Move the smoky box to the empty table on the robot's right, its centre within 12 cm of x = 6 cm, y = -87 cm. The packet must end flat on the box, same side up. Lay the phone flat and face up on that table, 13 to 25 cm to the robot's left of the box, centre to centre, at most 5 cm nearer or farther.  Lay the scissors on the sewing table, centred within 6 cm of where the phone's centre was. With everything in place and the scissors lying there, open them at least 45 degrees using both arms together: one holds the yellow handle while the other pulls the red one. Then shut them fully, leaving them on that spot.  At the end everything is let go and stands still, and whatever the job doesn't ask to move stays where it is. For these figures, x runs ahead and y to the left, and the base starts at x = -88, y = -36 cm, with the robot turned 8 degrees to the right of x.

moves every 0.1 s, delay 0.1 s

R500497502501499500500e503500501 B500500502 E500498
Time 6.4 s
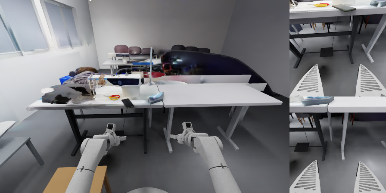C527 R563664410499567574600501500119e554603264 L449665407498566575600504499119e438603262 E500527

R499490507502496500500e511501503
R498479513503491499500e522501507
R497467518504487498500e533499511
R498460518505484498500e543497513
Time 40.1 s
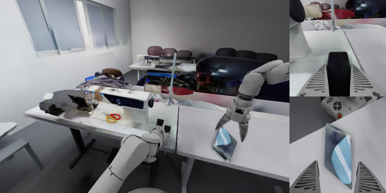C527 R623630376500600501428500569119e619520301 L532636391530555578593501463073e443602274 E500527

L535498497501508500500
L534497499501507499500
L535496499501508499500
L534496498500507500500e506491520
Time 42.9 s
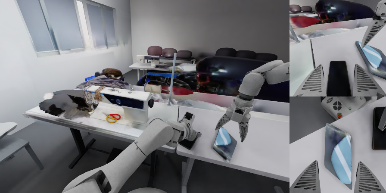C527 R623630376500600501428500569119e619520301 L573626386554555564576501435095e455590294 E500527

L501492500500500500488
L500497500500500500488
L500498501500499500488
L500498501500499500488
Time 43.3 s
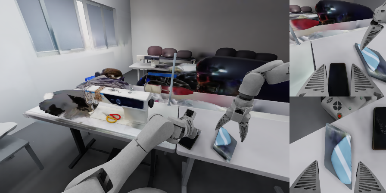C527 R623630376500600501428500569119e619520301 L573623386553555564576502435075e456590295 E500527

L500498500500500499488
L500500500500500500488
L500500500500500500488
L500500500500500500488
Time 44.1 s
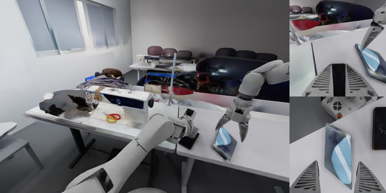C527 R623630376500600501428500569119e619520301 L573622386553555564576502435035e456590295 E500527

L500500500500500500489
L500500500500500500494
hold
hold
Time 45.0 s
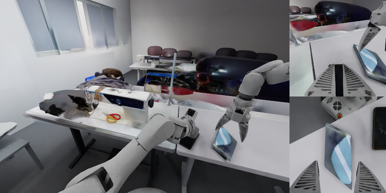C527 R623630376500600501428500569119e619520301 L576621385555554563574502433021e456588297 E500527

L519478496508507499500e485480524
L517481494508507499500e482475528
L510487495507507500500e478469530
L498496498505506501500e475464531
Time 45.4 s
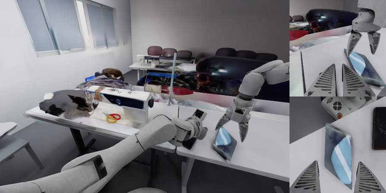C527 R623630376500600501428500569119e619520301 L585616379564548560566506425021e450580306 E500527

L484506505503503502500e472459530
L467515515501499503500e470455528
L448520528498494504500e467451524
L427522542496489505500e465448520
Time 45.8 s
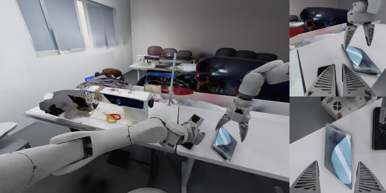C527 R623630376500600501428500569119e619520301 L579623376565551556562507422021e440565316 E500527

L407521555496483505500e464446515
L388517565496477505500e463445509
L372508571496472504500e463446503
L359499570496468503500e463448497
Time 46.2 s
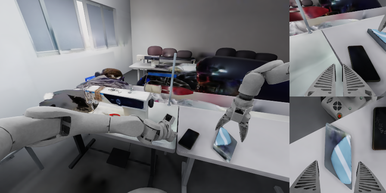C527 R623630376500600501428500569119e619520301 L541637393545562564579505439021e427546321 E500527

L350492564497465502500e464451492
L408487541500478500500e478470493
L408483534501478500500e479473491
L379489526498470499500e475470487
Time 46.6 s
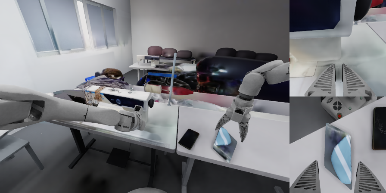C527 R623630376500600501428500569119e619520301 L493638411517567572596505473021e415530319 E500527

L356483524499464499500e471468482
L371477515501467498500e474472481
L390480504501471498500e478477482
L411483497501476499500e483483485
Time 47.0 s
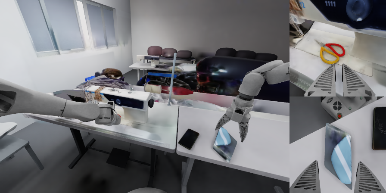C527 R623630376500600501428500569119e619520301 L443635416486570570599503517021e406520313 E500527

L436487495501482499500e487488488
L462491496501489499500e492493492
L484495499501496499500e496496496
L495498500
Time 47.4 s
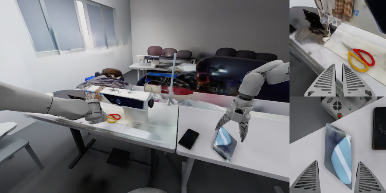C527 R623630376500600501428500569119e619520301 L421632414473570566593502537021e401516309 E500527

L499498501
hold
hold
hold
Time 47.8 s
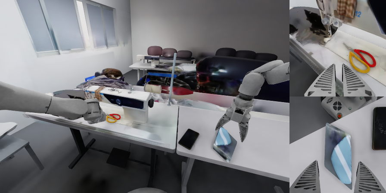C527 R623630376500600501428500569119e619520301 L420631414472570566593502537021e402515309 E500527

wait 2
R500500500500500500495 L503504510
R500500500500500500495 L507507520
R500500500500500500490 L512509526
R500500500500500500490 L514512525
R500500500500500500490 L514513525e531506521
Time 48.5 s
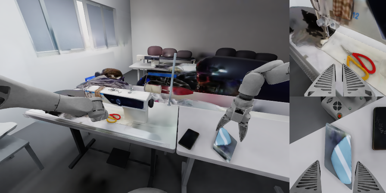C527 R623630376500600501428500569107e619520301 L422633422472570566592501538021e407517314 E500527

R500500500500500500490 L514513525e532506520
R500500500500500500490 L511511521
R500500500500500500490 L509514513
R500500500500500500490 L505514503
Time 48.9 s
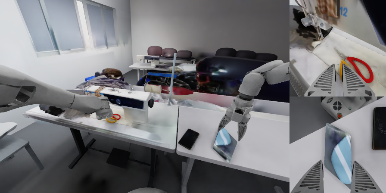C527 R623630376500600501428500569092e619520301 L425637431472570566592501538021e416519320 E500527

R500500500500500500490 L504510500
R500500500500500500490 L503506499
R500500500500500500490 L503504500
R500500500500500500490 L503503500
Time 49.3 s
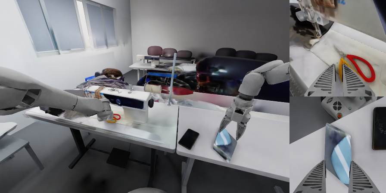C527 R623630376500600501428500569073e619520301 L426641431472570566593501538021e418522321 E500527

R500500500500500500490 L502502500
R500500500500500500490 L502501500500500500495e506497502
R500500500500500500490 L502501501500500500495e506497503
R500500500500500500490 L502499502500501501490
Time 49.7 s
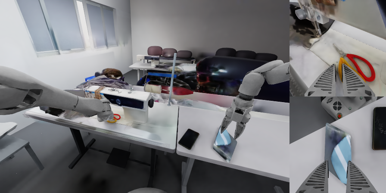C527 R623630376500600501428500569056e619520301 L426641431472570565592501538018e419522321 E500527

R500500500500500500490 L503500501500501500492
R500500500500500500490 L502500501500501500494
R500500500500500500490 L501500500500501500495
R500500500500500500490 L501500500500500500495
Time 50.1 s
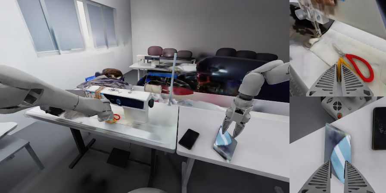C527 R623630376500600501428500569039e619520301 L426641431472570566593501538011e420522322 E500527

R500500500500500500490 L500500500500500500495
R500500500500500500490 L500500500500500501505
R500500500500500500493
hold
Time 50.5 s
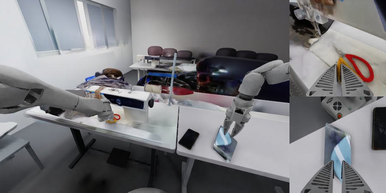C527 R622630376500600501428500569024e619520301 L427641431473570566593501537010e420522322 E500527

hold
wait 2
L498492497
L497486494
L496483494
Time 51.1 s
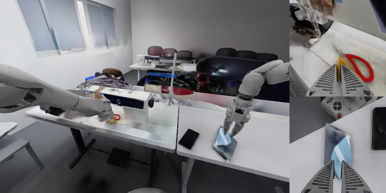C527 R622630376500600501428500569022e619520301 L427640430472570566593502537011e419521321 E500527

L497489497
L497494496
L496496494
L495496493
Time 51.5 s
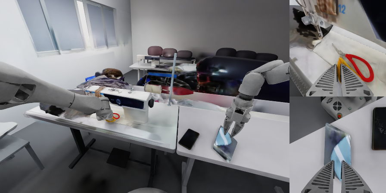C527 R622630376500600501428500569022e619520301 L426637429472570566593502537011e417518320 E500527

L496496495e499491498
L497496496e501491499
L502494499
L503495498
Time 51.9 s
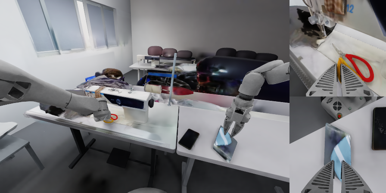C527 R622630376500600501428500569022e619520301 L424636425471570565593503538011e416515319 E500527

L500498496
L499497498
L499498500
L499498500
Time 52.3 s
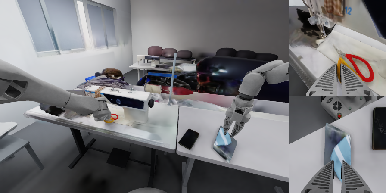C527 R622630376500600501428500569022e619520301 L424635424472570566593502537011e415514318 E500527

hold
hold
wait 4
L505501494500505500500
L511501488500510500500
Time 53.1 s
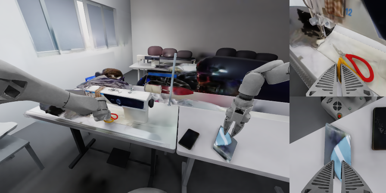C527 R622630376500600501428500569022e619520301 L424635424473570566593502536011e414514318 E500527

L518501482500514499500
L522499480500516499500
L523500478499517499500
L524499479499518499500
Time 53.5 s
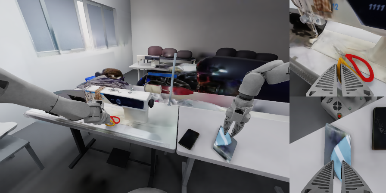C527 R622630376500600501428500569022e619520301 L431636417486570570598502517011e408511313 E500527

L524499481500518499500
L524499482500518499500
L525499483499517499500
L525499484499517499500
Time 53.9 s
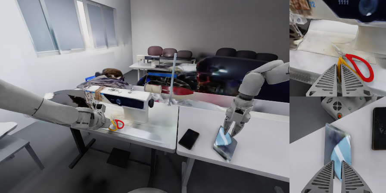C527 R622630376500600501428500569022e619520301 L440636409505570572600502492011e402509308 E500527

L526499486500518500500
L526500487500518500500
L527500488500518500500e494502494
L524501490499517500500e494503495
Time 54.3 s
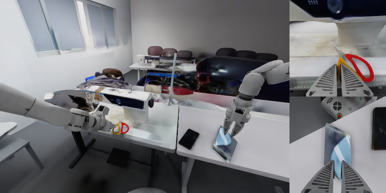C527 R622630376500600501428500569022e619520301 L451635404523569568594502466011e400507306 E500527

L513503493499509499500
L511505493499508500500
L515504494499510500500
L513504495499509500500
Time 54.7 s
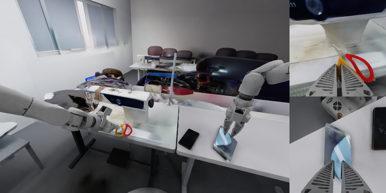C527 R622630376500600501428500569022e619520301 L458635401534569564588502452011e399508305 E500527

L507508495499505500500e499507501
L504511496e498509500
L501512496
L500511496499501500500
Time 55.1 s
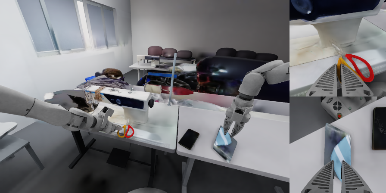C527 R622630376500600501428500569022e619520301 L461637400538569561584502446011e399510306 E500527

L501507499
L503505500
L504504499
L503504499
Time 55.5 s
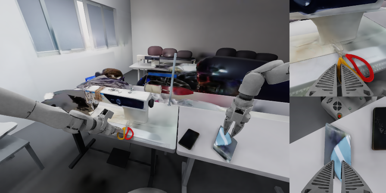C527 R622630376500600501428500569022e619520301 L460640400538570561584502446011e399511306 E500527

L503504500
L503502500500501500514
L502501500500501500511
L502500500500501500507
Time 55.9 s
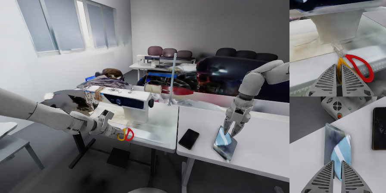C527 R622630376500600501428500569022e619520301 L460641399538570561584502446017e400512307 E500527

L502500500
L502501500
L502501499
L502501499
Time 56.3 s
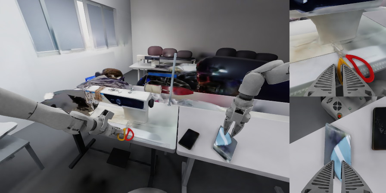C527 R622630376500600501428500569022e619520301 L460641400538570561584502446020e400512307 E500527

hold
hold
hold
hold
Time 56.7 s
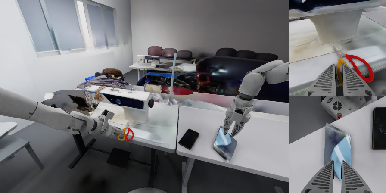C527 R622630376500600501428500569022e619520301 L461641400538570561584502445020e400512307 E500527

hold
R500500501500501500500e499501501
R501498502501503500500e501498499
R500496504502507500500e503494495
R500494505503510500500e506489491
R499492504503513500500e508487488
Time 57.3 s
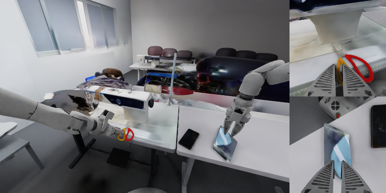C527 R623629377501600502432499573022e620518299 L461642400538570561584502445020e400512307 E500527

R499491500503515500500e509485484
R498492495503516500500e510484481
R495492491502517500500e510485480
R492493486501518501500e510487480
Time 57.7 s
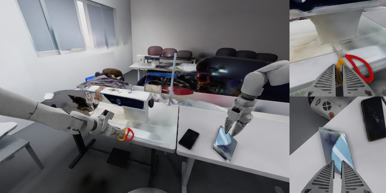C527 R622628375502600505449497586022e623513293 L461642400538570561584502445020e400512307 E500527

R491495481500517501500e509488479
R490496478499516501500e508490480
R489496477499514501500e507492482
R490497478498512501500e506495485
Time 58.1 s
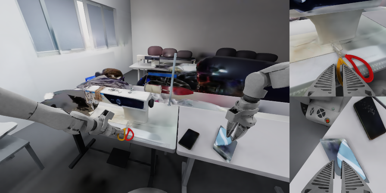C527 R619627366502600503470498595022e627509286 L461642400538570561584502445020e400512307 E500527

R490497483498509501500e504497489
R494498490499505501500e502498494
R497499496e501499497
hold
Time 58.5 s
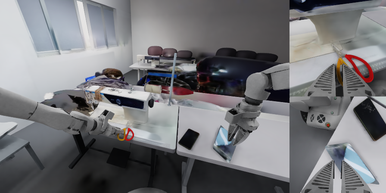C527 R616626360501600501480499598022e628507282 L461642400538570561584502445020e400512307 E500527

hold
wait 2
R497500501e500499501
R487500505501499502500e498498503
R473501511503498505500e496496507
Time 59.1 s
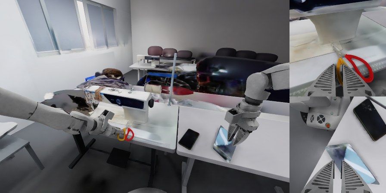C527 R615626360500600501480499598022e628507282 L461642400538570561584502445020e400512307 E500527

R458501516504496508500e494495511
R444502518504495511500e492494515
R431501521505495513500e489493519
R419499522506495515500e487493522
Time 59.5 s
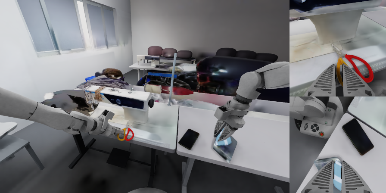C527 R596626368487599507478490597022e626505286 L461642400538570561584502445020e400512307 E500527

R407496522506496517500e484493524
R397493520505497520500e481495527
R390490518505498522500e478496529
R385486517505500523500e475498530
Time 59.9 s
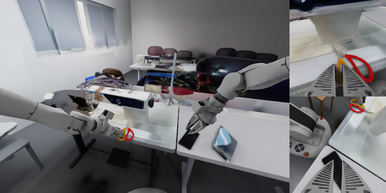C527 R557622378461590516480474595022e619502296 L461642400538570561584502445020e400512307 E500527

R383482515504503524500e473500531
R385479514503506525500e470502531
R390477513502509525500e467505531
R398477513500511524500e465509531
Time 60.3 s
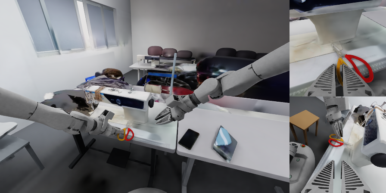C527 R516613387436573525496464593022e610502306 L461642400538570561584502445020e400512307 E500527

R408481514498514523500e463512529
R421487515496517522500e461515528
R435494514495519520500e460518525
R448503513494521517500e460520522
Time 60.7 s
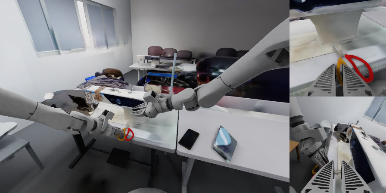C527 R477601398423546545534471589022e594506318 L461642400538570561584502445020e400512307 E500527

R462513510492523514500e460522519
R475524506490524511500e460523515
R487532501490524509500e461523512
R496539495490523506500e462524509
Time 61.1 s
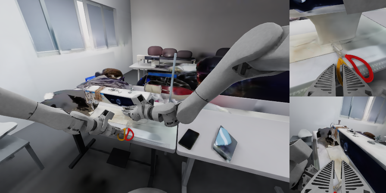C527 R467605405436538566568489572022e579514325 L461642400538570561584502445020e400512307 E500527

R503543488490522503500e465523507
R509544482490521501500e468522504
R513543477490519500500e471520502
R515540475491516499500e475518500
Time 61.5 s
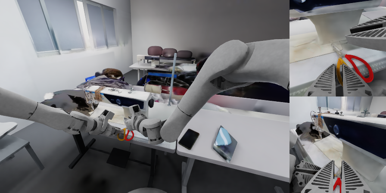C527 R472621403459546579588499547022e566522327 L461642400538570561584502445020e400512307 E500527

R514535475493513498500e478516499
R512528477494511498500e482513499
R508521481495508499500e487510499
R503512487497504500500e492506499
